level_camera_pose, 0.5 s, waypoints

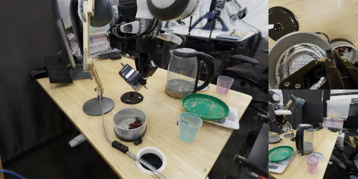R 29 241 498, -8 100 -1, 43 2 -90, 9. Camera 406, -1 49 87, 100 2 0
R507560374492600499543502410009

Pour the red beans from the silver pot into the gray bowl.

R509565391508597522554514417000
